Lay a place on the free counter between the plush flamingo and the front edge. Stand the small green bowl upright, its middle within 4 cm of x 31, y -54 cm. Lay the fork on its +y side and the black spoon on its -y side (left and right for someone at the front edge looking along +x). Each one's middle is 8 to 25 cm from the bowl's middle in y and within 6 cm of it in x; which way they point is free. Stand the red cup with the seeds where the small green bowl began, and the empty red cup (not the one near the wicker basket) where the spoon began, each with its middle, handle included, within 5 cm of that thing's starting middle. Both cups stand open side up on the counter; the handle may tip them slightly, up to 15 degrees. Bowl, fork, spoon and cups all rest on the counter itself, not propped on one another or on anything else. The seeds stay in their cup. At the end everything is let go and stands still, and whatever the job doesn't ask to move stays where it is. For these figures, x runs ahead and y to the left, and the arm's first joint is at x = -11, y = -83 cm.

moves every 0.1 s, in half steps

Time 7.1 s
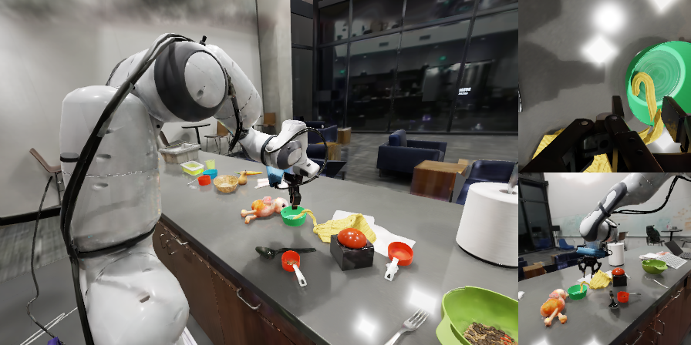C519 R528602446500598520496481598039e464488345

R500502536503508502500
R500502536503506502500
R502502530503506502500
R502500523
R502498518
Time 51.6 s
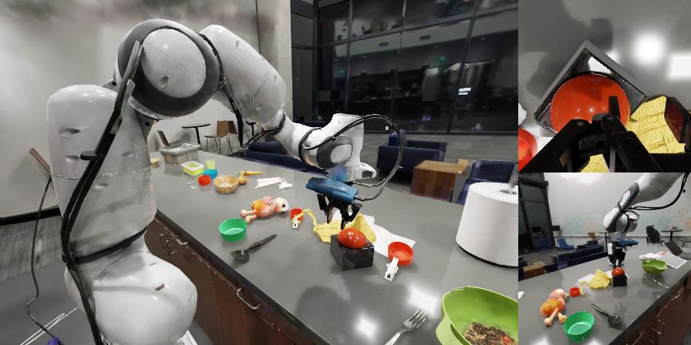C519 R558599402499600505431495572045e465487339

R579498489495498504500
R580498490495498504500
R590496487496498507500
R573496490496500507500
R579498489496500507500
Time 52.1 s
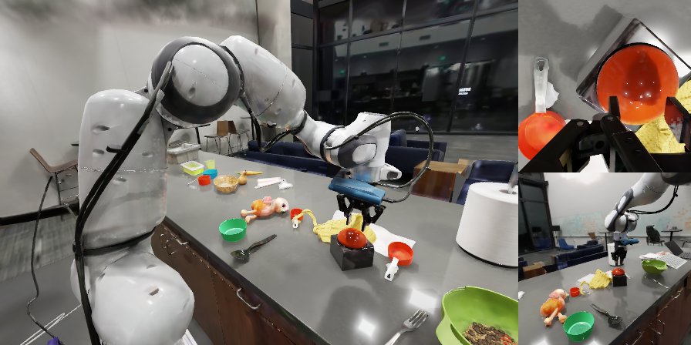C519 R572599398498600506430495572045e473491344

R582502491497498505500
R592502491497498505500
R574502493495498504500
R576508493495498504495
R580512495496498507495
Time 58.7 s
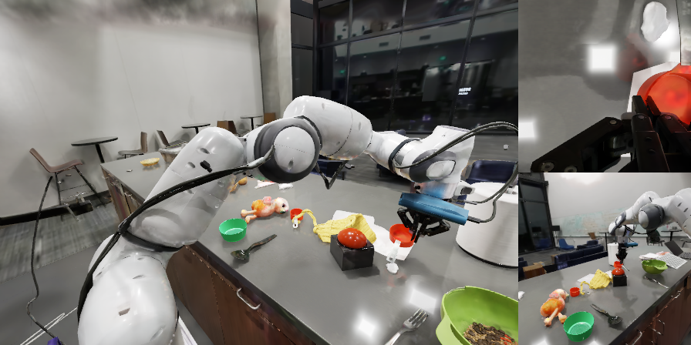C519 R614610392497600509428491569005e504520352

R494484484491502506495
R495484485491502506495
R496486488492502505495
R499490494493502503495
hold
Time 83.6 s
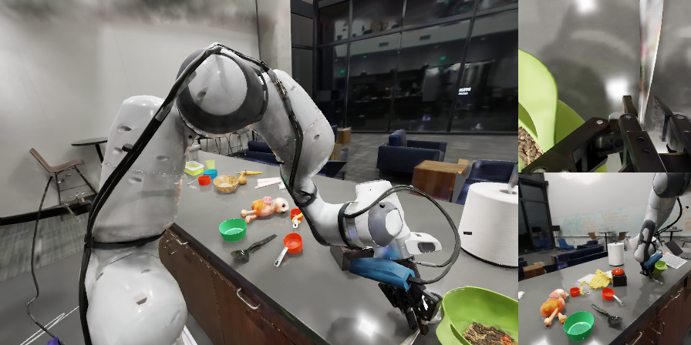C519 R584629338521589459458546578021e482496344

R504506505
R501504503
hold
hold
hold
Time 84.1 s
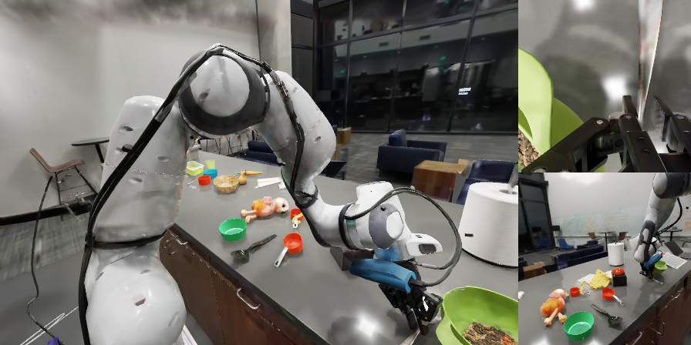C519 R585630339522589461457545578021e483496344

hold
hold
R500500500500500500492
R500500500500500500492
R500500500500500500481
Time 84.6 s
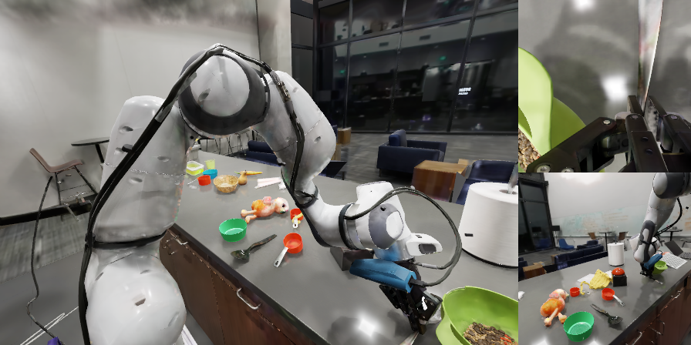C519 R585630339522589461457545578011e483496344

R500500500500500500487
R498502499500500500490
R494506498
R494504498
R494504498
R494504498
R494504498
R494504498
R494504498
R489490510
R482474520
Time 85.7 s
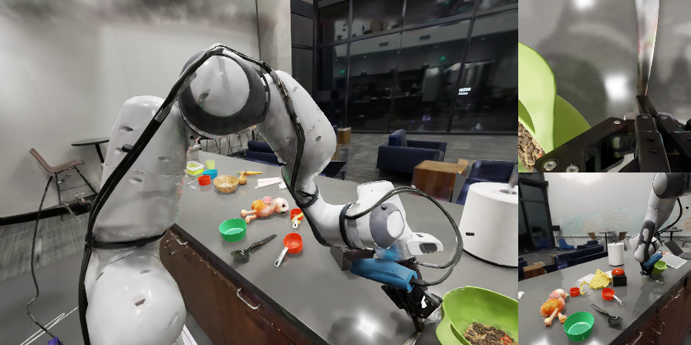C519 R585629339522589461457545578000e482496343

R472448539
R463422553
R463410553
R466406545
R475428524
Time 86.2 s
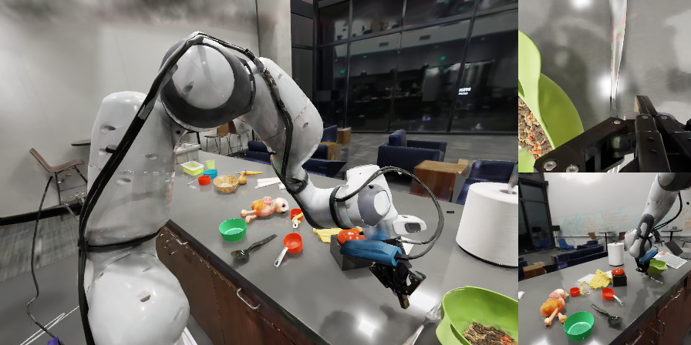C519 R581621348522590462455544577000e477492342

R483450508499506497500
R488468497498506496500
R493478493498506496500
R494478494498506496500
R498476496498504496500
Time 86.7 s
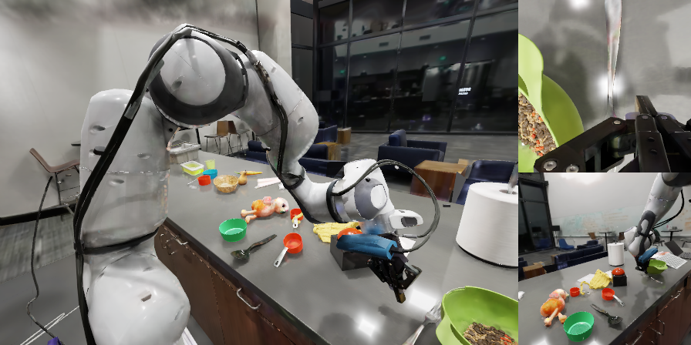C519 R579618349522590462456544578000e475491340

R498476496
R499482497
R498488499
hold
hold
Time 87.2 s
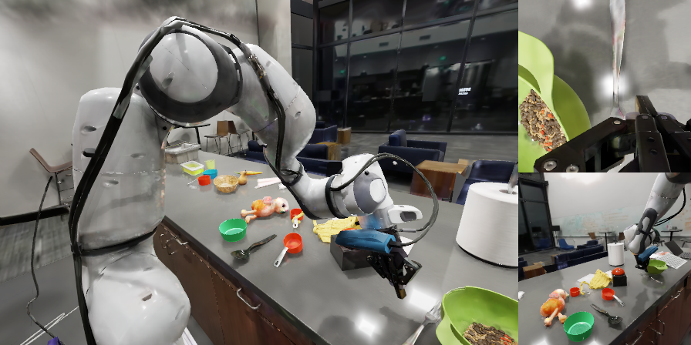C519 R579615349522589461457545579000e473489338

R501504498
R501504498
R503504499
R504502501
R504502501
R504502501
R504502501
R504502501
R514512485495500497500
R524520470489500495500
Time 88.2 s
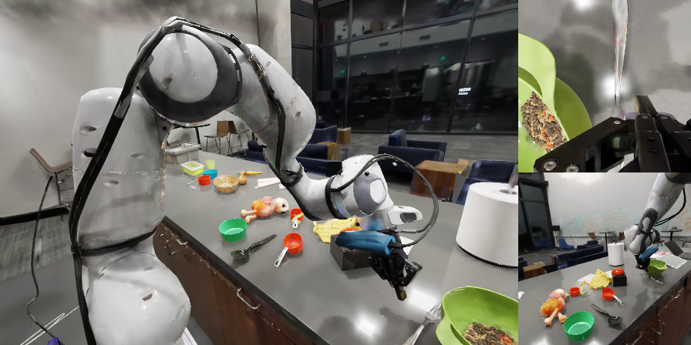C519 R579616347522589460457546578000e473490339

R534530455486500493500
R543536449483500489500
R549540451484500487500
R551540455484500487500
R543538471489500491500
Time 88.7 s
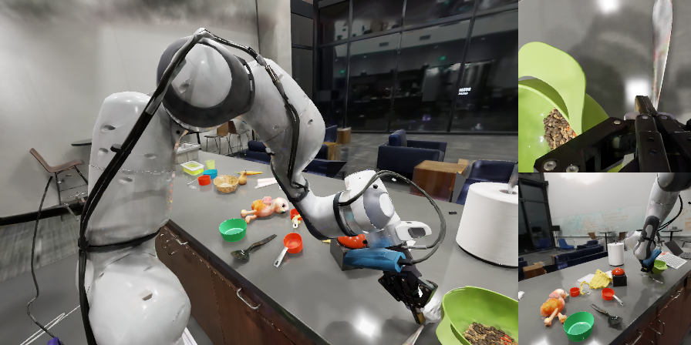C519 R583621337526583451460556573000e478493342

R535538487493500493500
R527536499496498495500
R522536503
R519530503
R518524505
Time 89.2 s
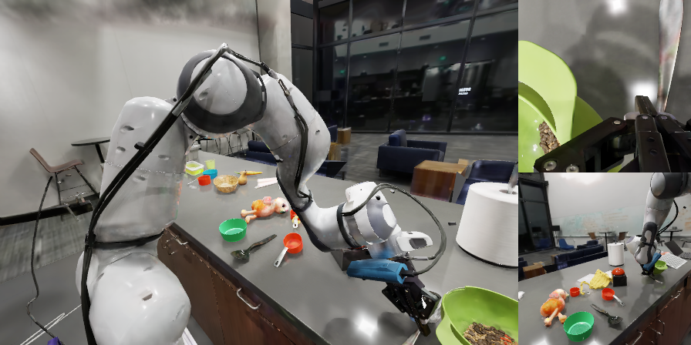C519 R585627335527581448460559571000e481496346

R517516506504500498500
R516512508506500499500
R508510517517500504500
R502510525525500509500
R495508533535500516500
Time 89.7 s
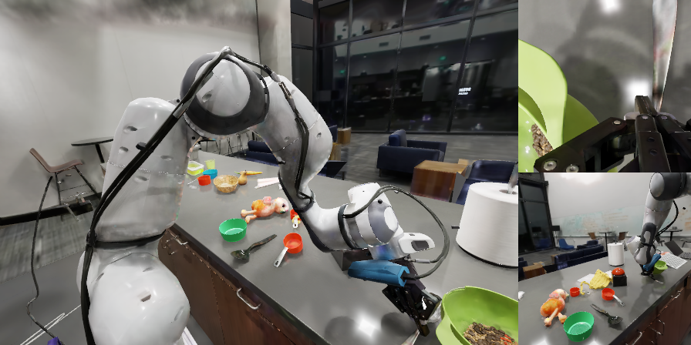C519 R586628336526583451461556573000e482497346

R489506538542498520500
R483508544547496523500
R479508546549496524500
R478508548550496526500
R477508547550496526500
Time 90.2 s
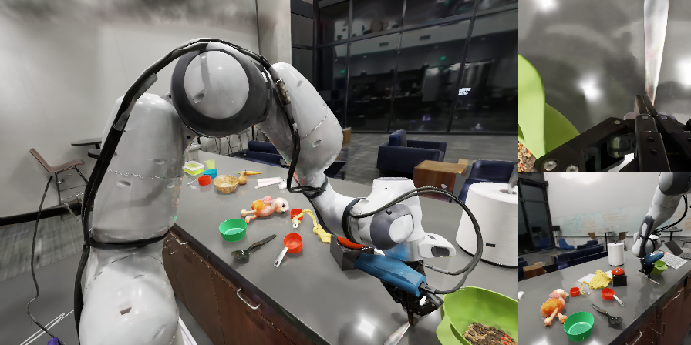C519 R583629343512597477455526586000e484495338

R477508542546496525500
R478508538541496525500
R483496530530496517500
R487486523518496512500
R491466521512496508532
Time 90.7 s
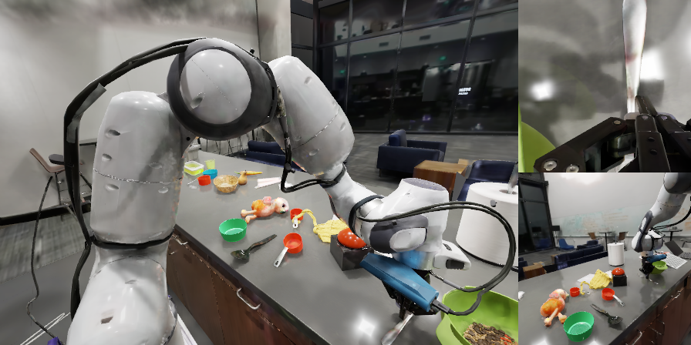C519 R580629347502600495453505588002e485494333

R493446522508496505532
R492434523508496503528
R488430526508498503518
R490448520506498502509
R491466513
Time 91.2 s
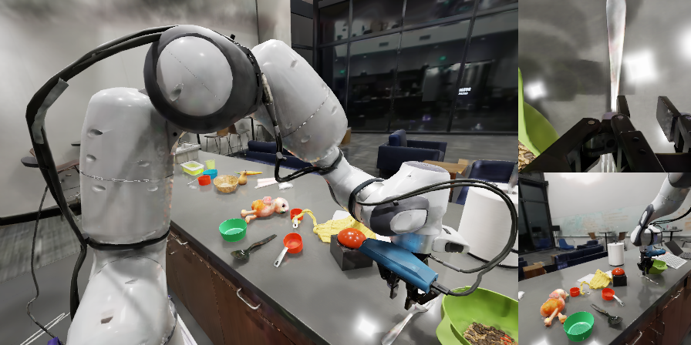C519 R579620351501600497452503588031e481491331

R493484510
R494492506
R494496506
R494496506
R495494504
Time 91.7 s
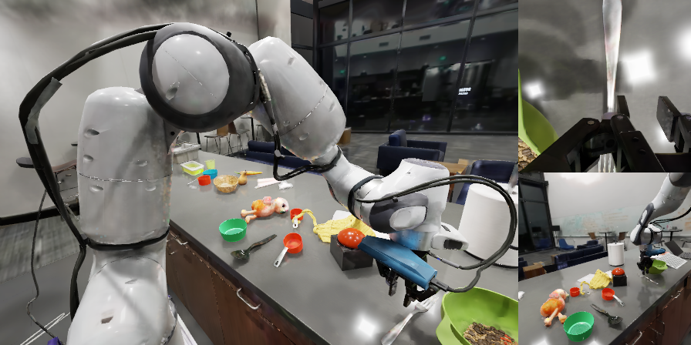C519 R579620351501600498452503588032e480491331

R496494502
R499494502
R500496500
hold
hold
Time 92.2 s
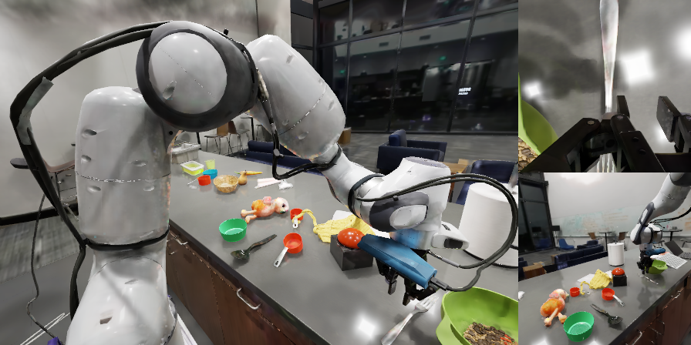C519 R578619352501600499452502588032e479491331

hold
hold
hold
R506516499497500498524
R513530499495502497524
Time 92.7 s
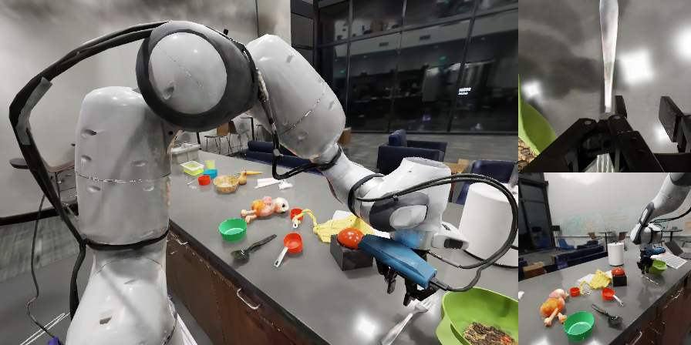C519 R578619352501600499452501588040e480491331

R514542497493502496520
R517550496493502496510
R521552497494502494500
R521544497494502494500
R520538499494502494500
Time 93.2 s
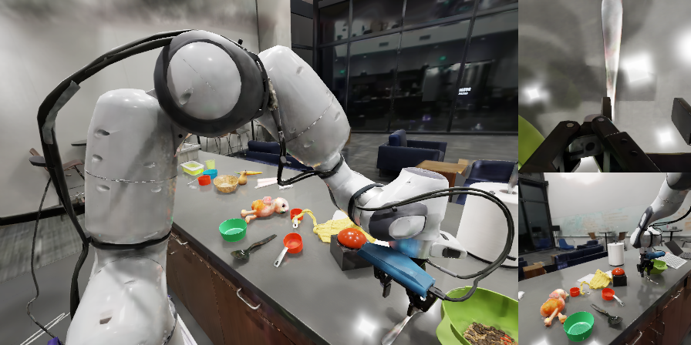C519 R578625351500600497452502588056e483493332

R519532500496502495500
R521528501497502493500
R521528501497502493500
R521530501497502493500
R521526501497502493500
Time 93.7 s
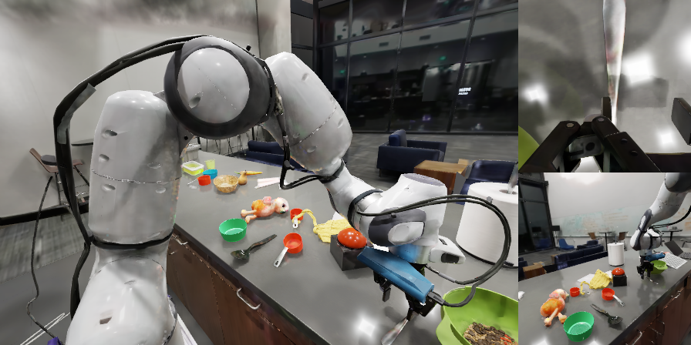C519 R578628351500600497452503588056e484494333

R519522503497502493500
R518518502497502493500
R518514502499502494500
R518512502499502494500
R518512502499502494500
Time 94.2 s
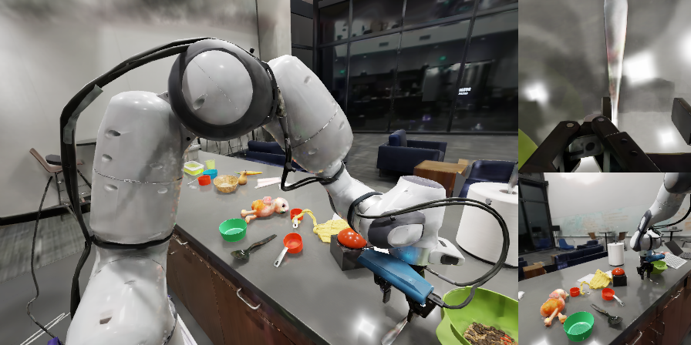C519 R579629351501600497452503588056e485494333

R516512501
R512510500
R509504501
R504504501
hold
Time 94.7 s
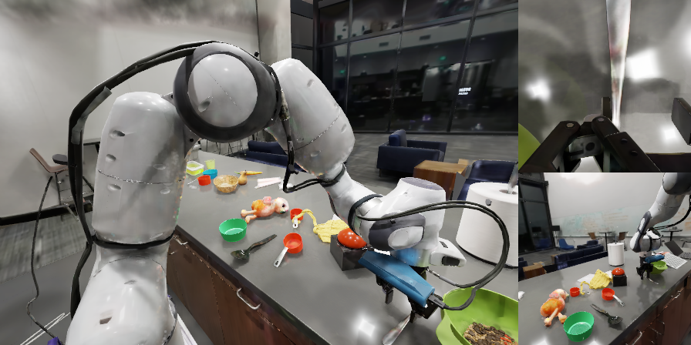C519 R581630351502600497453504588056e486495334

hold
hold
hold
hold
hold
hold
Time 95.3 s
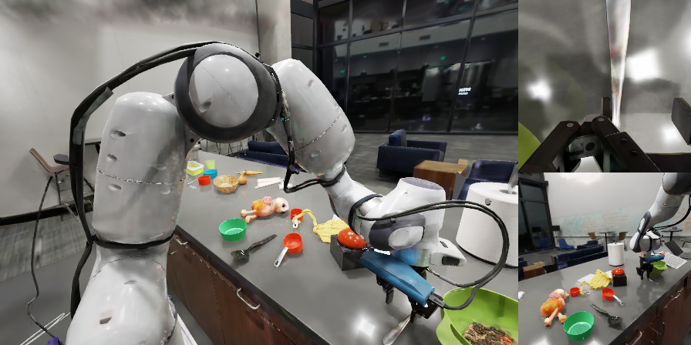C519 R581630351502600496453504588056e486495334

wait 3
R498504499
R498504499
R498504499500500500460
R498504499500500500460
R497506501499500502460
R497502501500500500460
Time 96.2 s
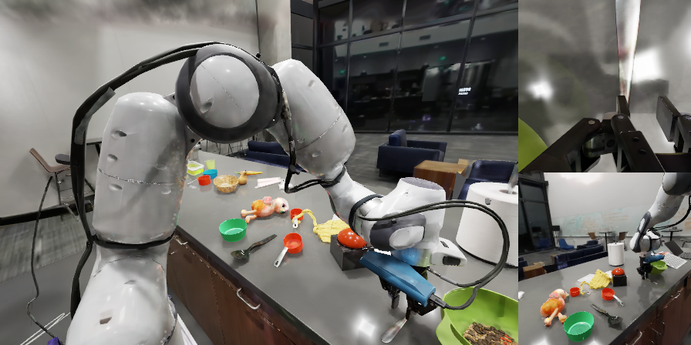C519 R582630351503600496453505588026e486495334

R493502500499500502468
R487508501501500503479
R483510501499500504489
R482512502
R482512502
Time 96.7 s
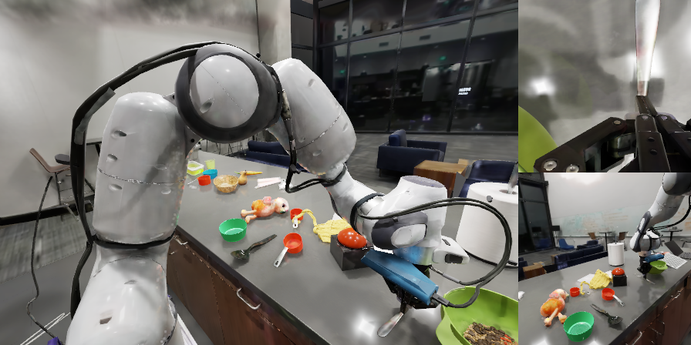C519 R583629351504600496453506588000e486495334

R482512502
R482510502
R482512502
R482512502
R482512502
R482512502
R482512502
R482512502
R482512502
R482512502
R482510502
R482512502
R482512502
R482512502
R482512502
R482512502
R482512502
R482512502
R482498502
R482484502
R482476502499500504536
R482466502499500504536
R481464500499500504532
R483460496501500503522
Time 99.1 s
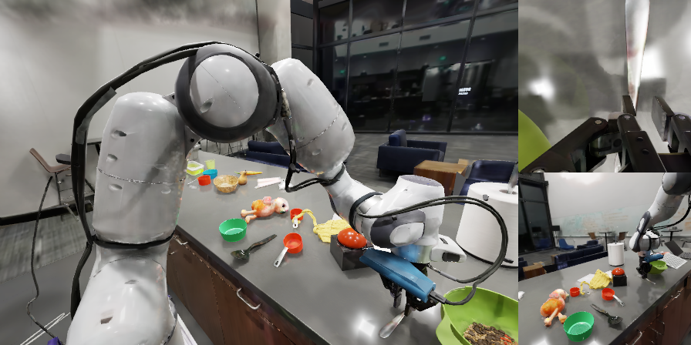C519 R582629352503600495452506588028e486495334

R487460494501502503513
R489460495
R487460494
R489462495
R489462495
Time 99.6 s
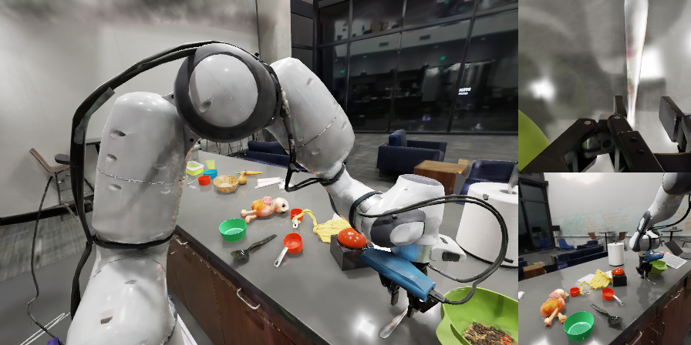C519 R582629352503600495453506588036e486495334

R489462495
R491466496
R492476497
R494490498
R494502498
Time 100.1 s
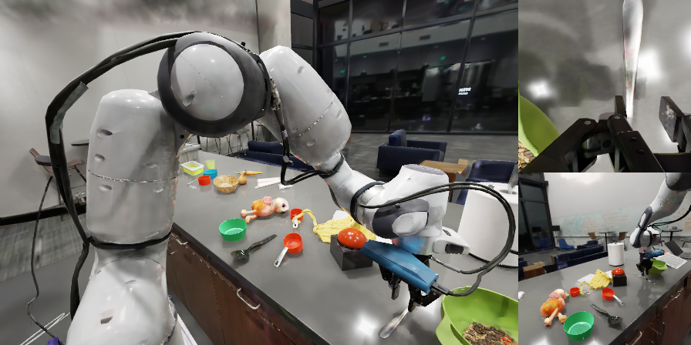C519 R581623351502600496453505588036e483493333

R494508498
R496508499
R500506500
R502504501
R504502501
R504502501
R506502502
R506502502
R506502502
R511510505499498497500
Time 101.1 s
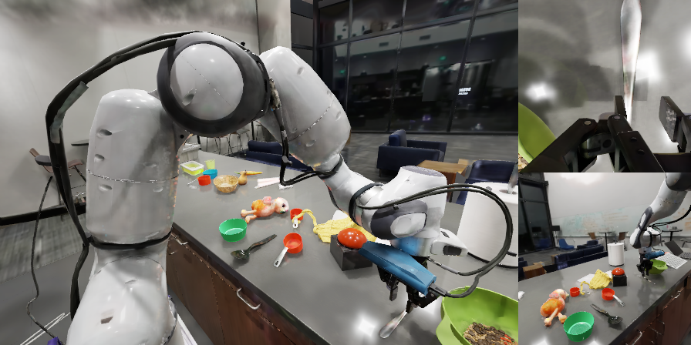C519 R580624351502600496453505588036e483493333

R515518510499496497500
R516524513498494499500
R515528510
R516528508
R517524506
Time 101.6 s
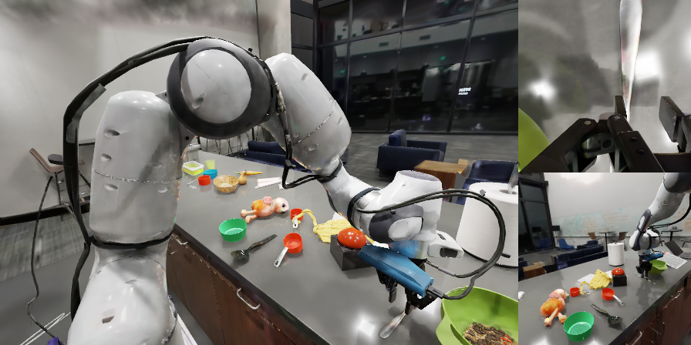C519 R581627352503600495452506587036e484494334

R516524505
R516522505
R514522507
R514516507
R513510509
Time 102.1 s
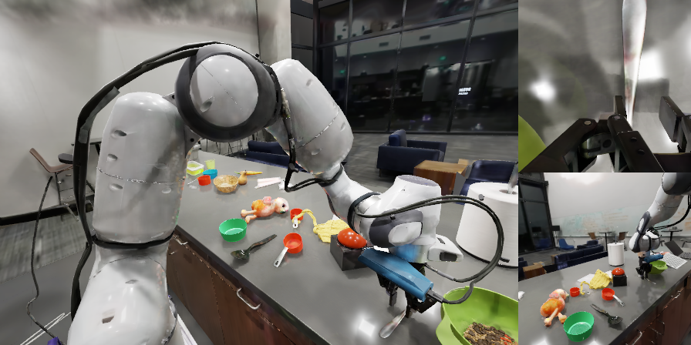C519 R582630352503600494452506587036e486495335

R512510508
R512510508
R512510508
R512510508
R510510507
R507510504
R502510501
R498510499
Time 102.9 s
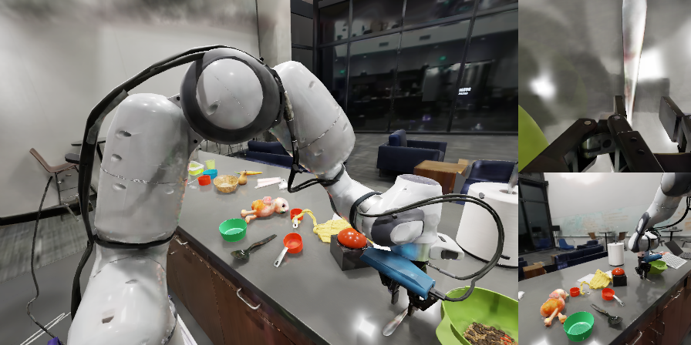C519 R584630353504600494451507587036e487496335

R495510497
R495510497
R495510497
R495510497
R492510497
R492510497
R492510497
R490510505
R486508510504500505500
R484508518504500505500
R479508525506500506500
R477508528506500506500
R474506529507500507500
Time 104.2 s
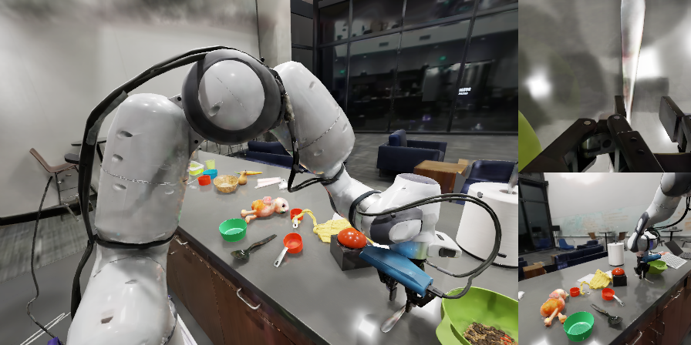C519 R583630356504600496451505587036e487496335

R474506526506500506500
R473506523505500508500
R473506516503500507500
R472506513503500507500
R473496511503500507500
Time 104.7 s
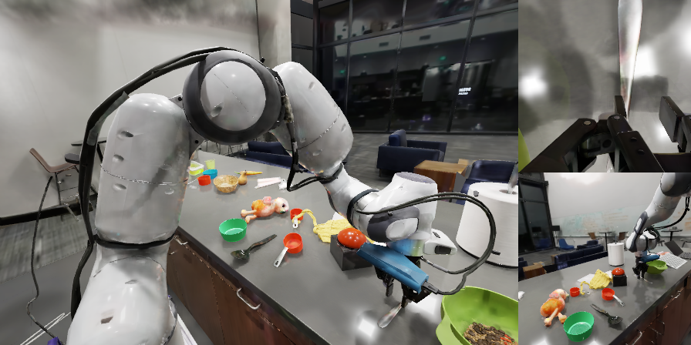C519 R583630359504600498450504587036e487496336

R473486509503500507500
R477474506503500507510
R481462504501502506510
R490458501501502506507
R498456499
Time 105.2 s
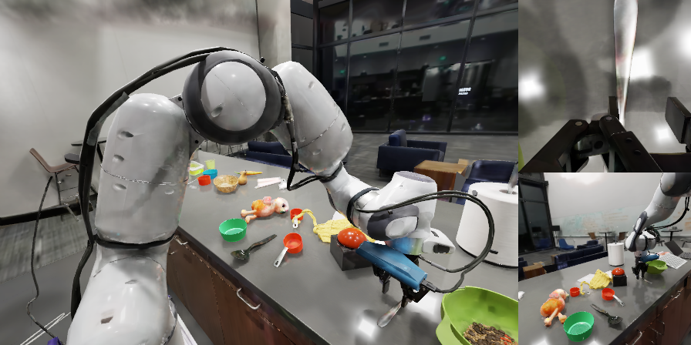C519 R582630359502600498450503586046e487496336

R502454497
R504458493
R503462492
R499466494
R496470495
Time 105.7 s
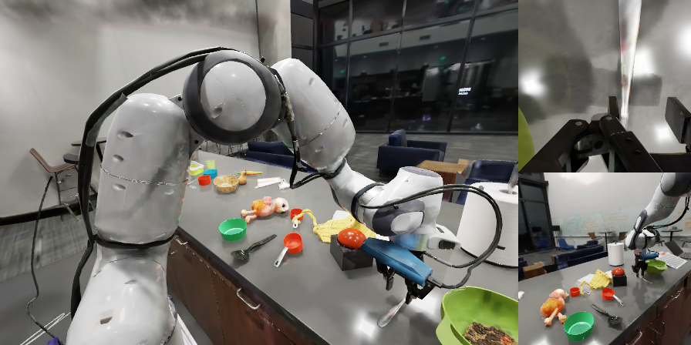C519 R584627359502600498450502587046e487496335

R493472496
R491474496
R491474496
R491474496
R493474496
R493478496
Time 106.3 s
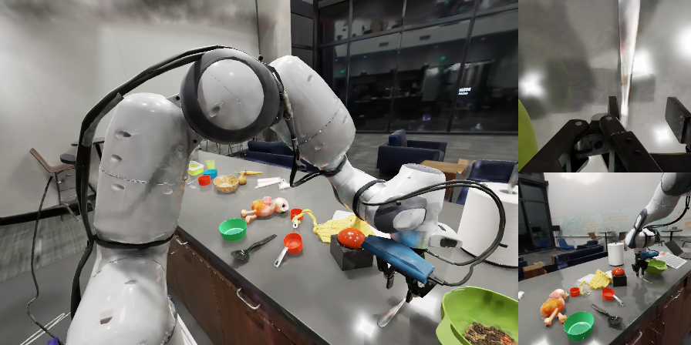C519 R584625359501600498451502587046e487496335

R494486498
R493494500
R494502501
R494506501
R496506499
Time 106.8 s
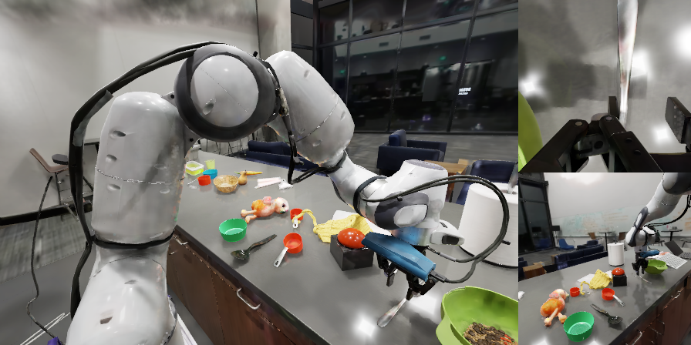C519 R584623359500600499451501587046e486495335

R496504499
hold
hold
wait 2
R514508504501498498505
R522516507501498498505
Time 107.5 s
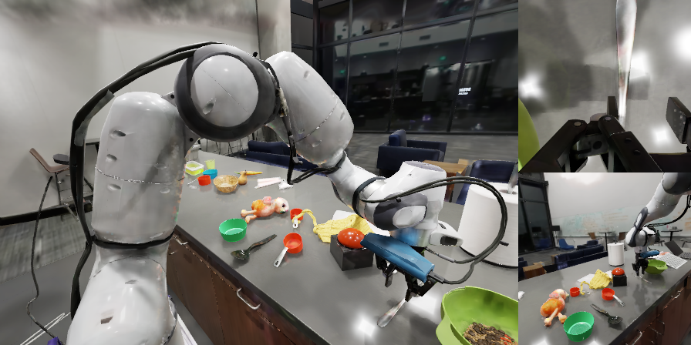C519 R583623359500600499450501587049e486495335

R524516506
R527524506
R529530507
R529528507
R529528507
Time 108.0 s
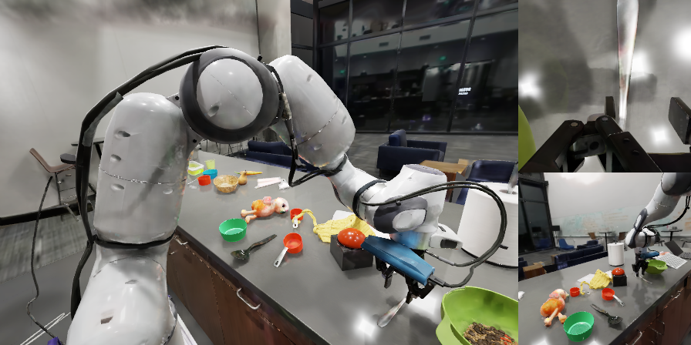C519 R584626359500600499450501587051e487496335

R527528506
R524526506
R524528506
R524528506
R524526506
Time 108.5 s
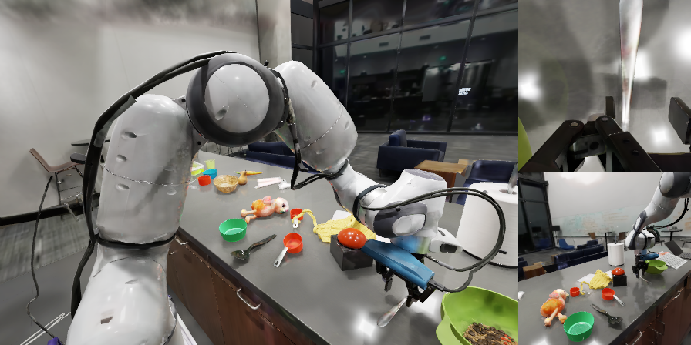C519 R584629359500600499450501587051e488497336

R523522508
R523516508
R523514508
R522512507
R522512507
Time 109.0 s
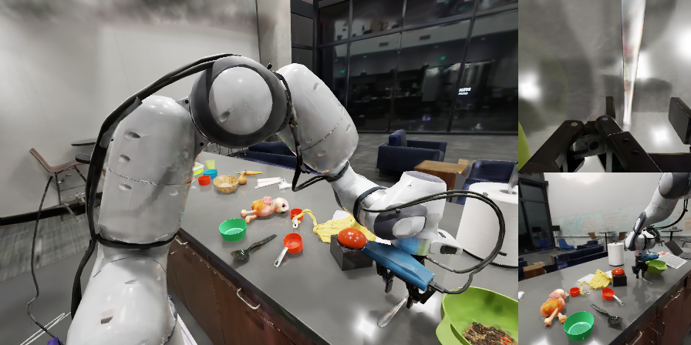C519 R585630359500600499450501587051e489498336

R519512508
R513510506
R508506503
hold
hold
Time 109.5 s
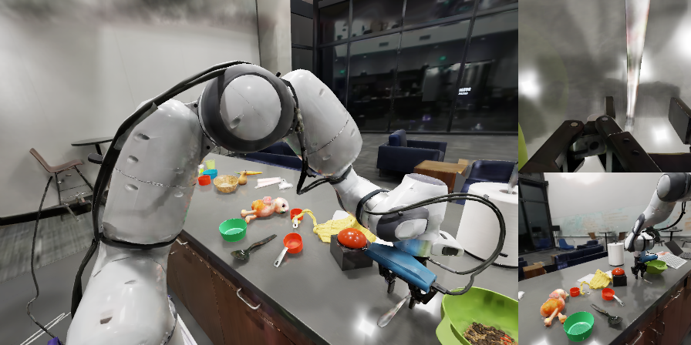C519 R587632360501600499450501586051e491500337

R498496499
R497496498
R496496499
R496496499
R496496499
R496496499
R496496499
R496496499
R496496499500500500460
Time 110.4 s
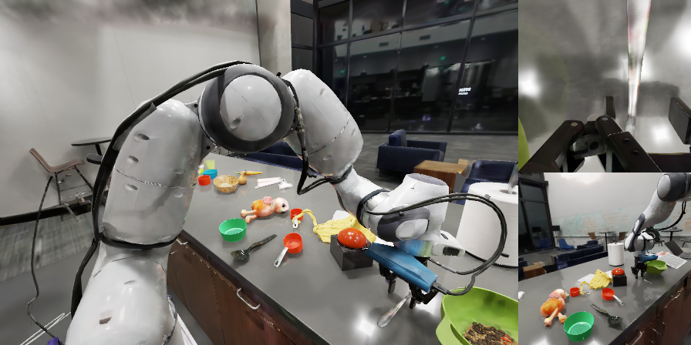C519 R587631360501600499450501587049e491500337

R496496499500500500460
R496498499500500500460
R494500498500500500463
R494500498499500502474
R494500498499500502484
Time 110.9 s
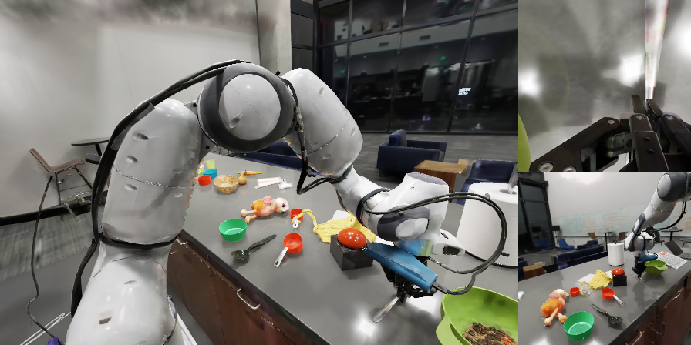C519 R587631360501600499450501587007e491499337

R496500499499500502492
R497500498499500502493
R497500498500500500493
hold
hold
hold
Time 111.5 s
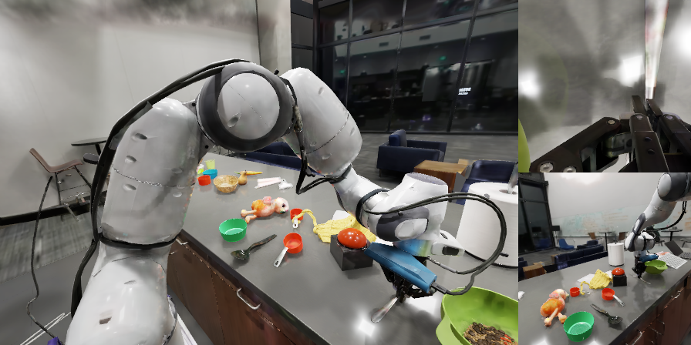C519 R587631360501600499450501587007e491499337

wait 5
R500482500
R498462499
R484434492
R469412485
R459412478
